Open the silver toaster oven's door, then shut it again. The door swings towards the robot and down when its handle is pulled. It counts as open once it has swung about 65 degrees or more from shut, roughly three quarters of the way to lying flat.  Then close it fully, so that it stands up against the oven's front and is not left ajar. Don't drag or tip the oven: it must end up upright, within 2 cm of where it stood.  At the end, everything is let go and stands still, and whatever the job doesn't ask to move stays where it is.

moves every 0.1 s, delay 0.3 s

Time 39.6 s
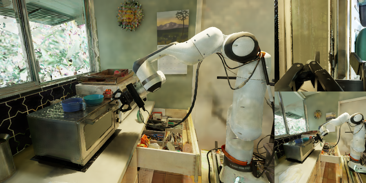C514 R459574463414550493449416519065e604496417

R542485490501496501511
R537487490501496500500
R533490489501495500500
R529492489501495500500
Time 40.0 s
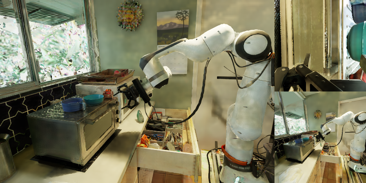C514 R467569464413550494450415519088e612495414

R527494490500495500500
R526495491500496500500
R525495491501496500500
R525495490501496500500
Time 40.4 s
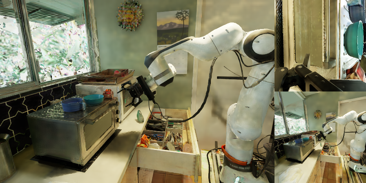C514 R472566464413550494450415519088e618495412

R523496490501495500500
R520497490501495500500
R518498490501495500500
R516500490501496500500
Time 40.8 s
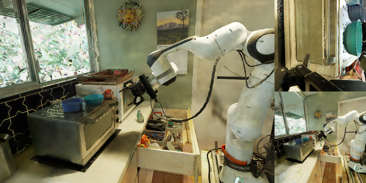C514 R474565464413550494450415519088e621495411

R515500490501496500500
R515500490501496500500
R513499491501497500500
R510498494
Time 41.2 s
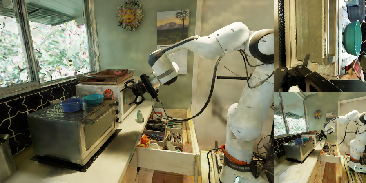C514 R475564464413550493450415519088e622495410

R506499496
R502500498
hold
R497501501
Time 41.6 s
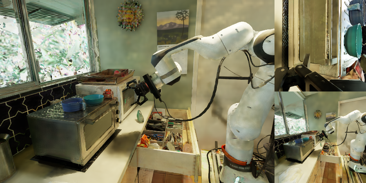C514 R479564462414550491450415517088e625496408

R496501502
R497501502
R497501502
R497501502
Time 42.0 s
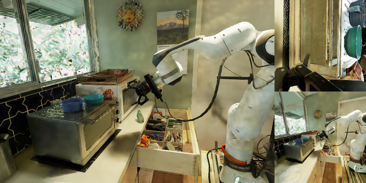C514 R480564461414550491449415516088e626496407

R497501502
R497500502
R497499502
R497499502
R498499502
R499499501
hold
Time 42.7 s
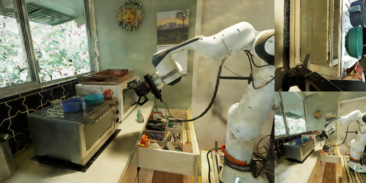C514 R479565461414550491449415517088e626496408

hold
hold
hold
hold
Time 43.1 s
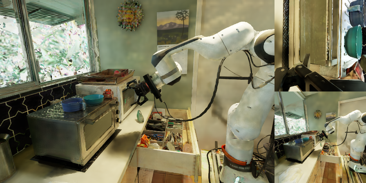C514 R479564461414550491449415517088e625496408

hold
hold
hold
hold
